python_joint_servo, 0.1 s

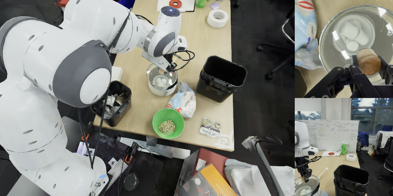R joints -5 21 -6 -116 4 136 3, 586 -113 139, -2 0 -100, 29 96 0, 36. Camera 74 -262 885, 40 19 -90, 41 -91 -1
arm.servo_j([-0.090, 0.371, -0.104, -2.028, 0.063, 2.381, 0.047])
arm.gripper.move(0.036)

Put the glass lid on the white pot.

arm.servo_j([-0.102, 0.350, -0.106, -2.065, 0.061, 2.414, 0.010])
arm.gripper.move(0.000)
